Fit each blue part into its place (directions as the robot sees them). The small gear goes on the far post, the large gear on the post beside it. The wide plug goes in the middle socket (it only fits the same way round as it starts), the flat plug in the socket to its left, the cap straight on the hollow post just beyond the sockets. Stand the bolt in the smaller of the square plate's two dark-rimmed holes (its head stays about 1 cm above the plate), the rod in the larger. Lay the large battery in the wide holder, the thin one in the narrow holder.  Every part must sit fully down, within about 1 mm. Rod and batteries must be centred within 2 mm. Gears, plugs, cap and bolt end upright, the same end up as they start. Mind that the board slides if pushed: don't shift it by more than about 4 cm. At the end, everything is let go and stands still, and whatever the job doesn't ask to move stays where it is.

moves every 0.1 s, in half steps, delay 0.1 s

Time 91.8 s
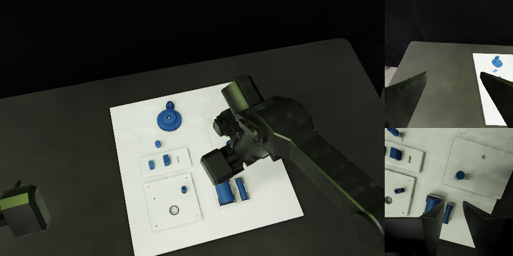C564 R524671318488598516585502552029 L425623284480565573596500527085

R485510558508480503500
R490514533504490501500
R495514515
R501510504
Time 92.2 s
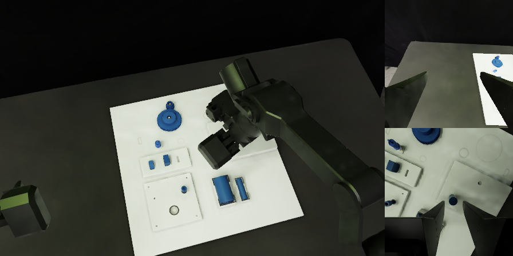C564 R521673327485597518578501562029 L425623284480565573596500527085

hold
hold
hold
R500512500
R496520499
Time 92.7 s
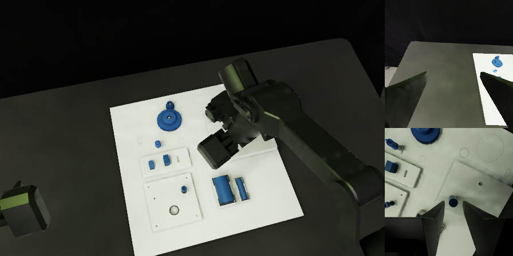C564 R521674328485597518578501562029 L425623284480565573596500527085

R496528499
R497528501
R499520502
R501512503
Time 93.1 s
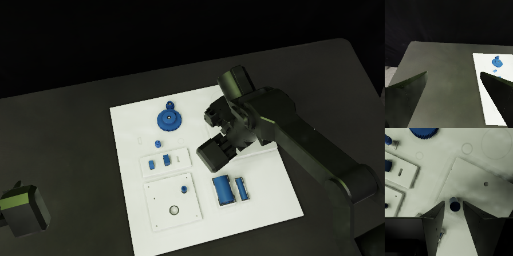C564 R521679327484597518578501562029 L425623284480565573596500527085

R500506500502498501471
R500502500502498501471
R500500500500500500486
R499500502500500500488
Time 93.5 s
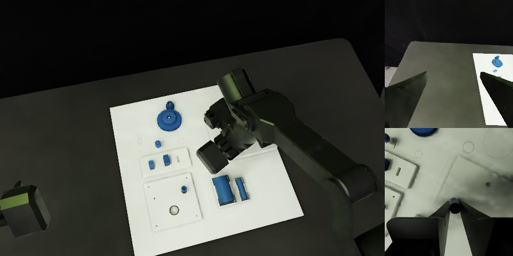C564 R521681327484597518578501563013 L425623284480565573596500527085

R500498500500500500488
R500500500500500500488
R500484500
R502470501
R499458497
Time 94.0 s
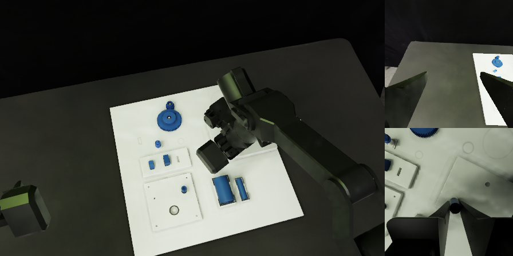C564 R521679327484597518578501563013 L425623284480565573596500527085

R498456495
R479468475
R462484457498500499490
R437496428497500497490
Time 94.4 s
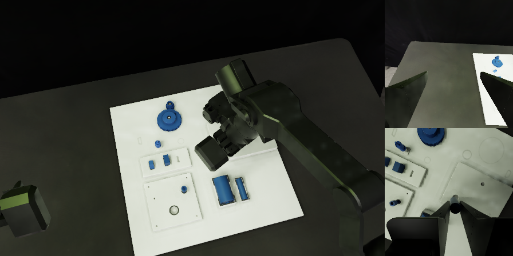C564 R518672325484597519578501563013 L425623284480565573596500527085

R423498413497500497490
R416502402495500496490
R418500403495500496490
R426502412496502494490
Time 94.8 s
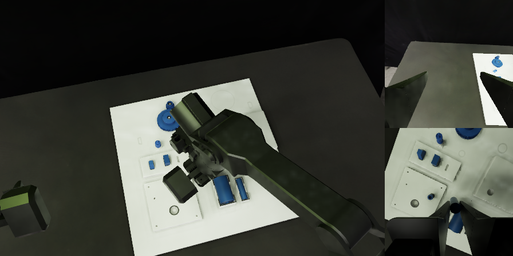C564 R503671307487598516578500563013 L425623284480565573596500527085

R431502420
R449516441
R462528459498500499490
R483530481
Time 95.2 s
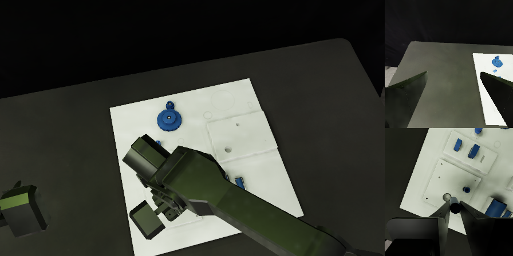C564 R491673293489598515578499563013 L425623284480565573596500527085

R494524494
R500512500
R500506500
hold
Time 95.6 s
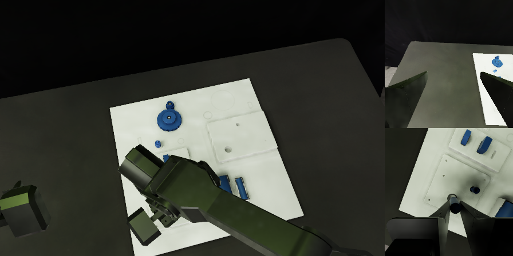C564 R489677291490598515578499563013 L425623284480565573596500527085

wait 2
R498504499
R499508497
R499508497
R499508497
R498506499
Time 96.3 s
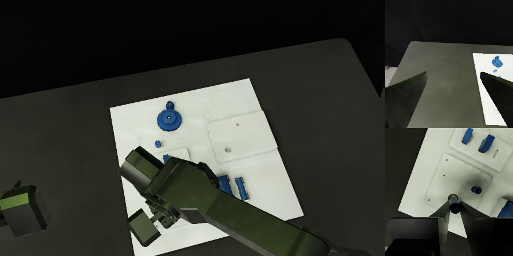C564 R489678291490598514578499563013 L425623284480565573596500527085

R499504502
R499504502502500501490
R498504499503500503490
R503506499502500505490
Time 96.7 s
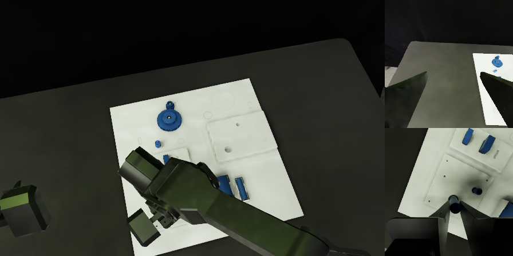C564 R489679291489598515578499563013 L425623284480565573596500527085

R503504499504500506490
R501506498504500506490
R501506498
R500508500
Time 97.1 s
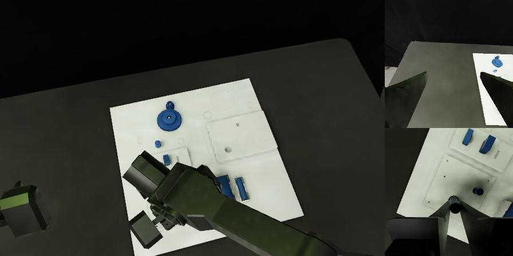C564 R489680291485597518578500563013 L425623284480565573596500527085

R500508500
R500504500
hold
hold
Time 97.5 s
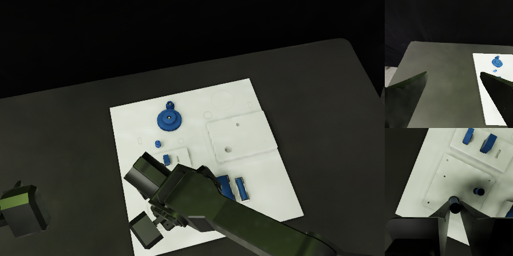C564 R489680291485597518578501563013 L425623284480565573596500527085

hold
R500502500502500501514
R501502498500500500511
R502502501500500500510
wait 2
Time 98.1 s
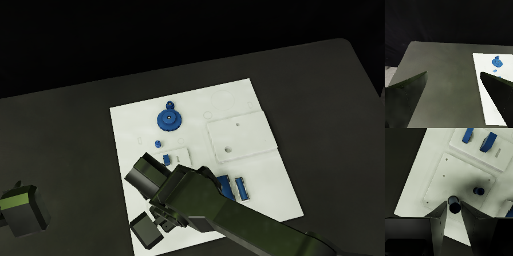C564 R489681291485597519578500562021 L425623284480565573596500527085

hold
hold
R499486497
R499472497
R509440499502502501500
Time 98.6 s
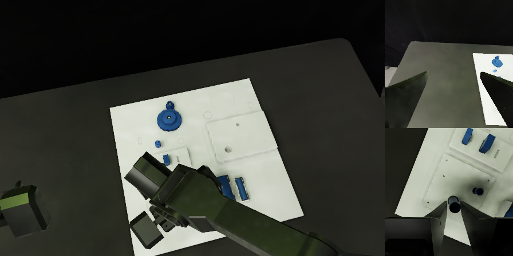C564 R489678291485597519578500563021 L425623284480565573596500527085

R516418502505506504500
R545420504511510506500
R575432504512514507500
R604456506516518508500
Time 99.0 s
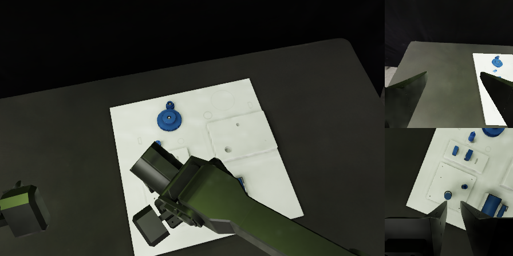C564 R495665291483596524581500559021 L425623284480565573596500527085

R619470507517520511500
R624480509517520511500
R623480508519520511500
R612482506516516508500
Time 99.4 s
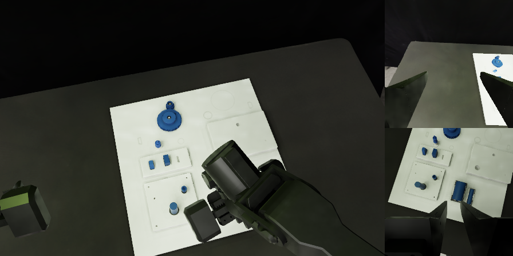C564 R519658293481591538588500547021 L425623284480565573596500527085

R602482505514514507500
R582484504509510505500
R567488503507506505500
R542494502
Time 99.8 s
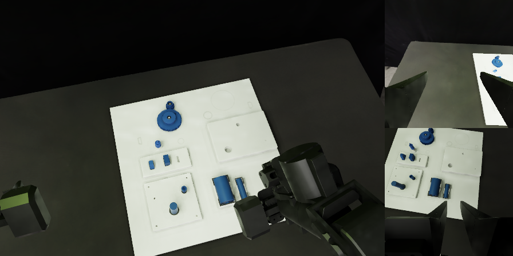C564 R538655294480586547592500538021 L425623284480565573596500527085

R525496501502502501500
R511498500
R504500499
hold
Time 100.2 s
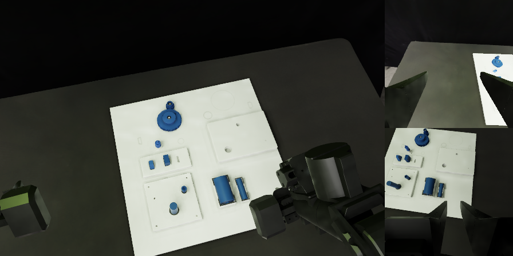C564 R542654294480585548593501537021 L425623284480565573596500527085

hold
hold
hold
hold
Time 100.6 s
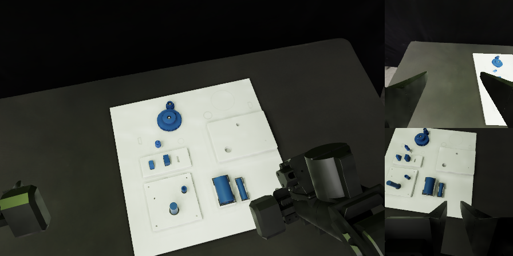C564 R542654294480585548593501537021 L425623284480565573596500527085

hold
hold
hold
hold
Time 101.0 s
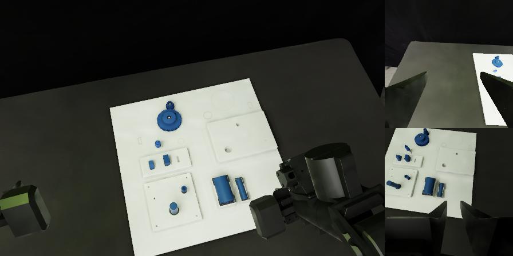C564 R542654294480585548593501537021 L425623284480565573596500527085

hold
hold
hold
hold
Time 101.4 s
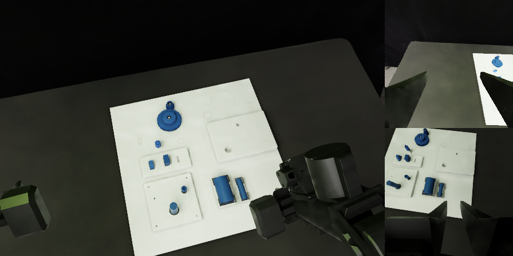C564 R542654294480585548593501537021 L425623284480565573596500527085

done
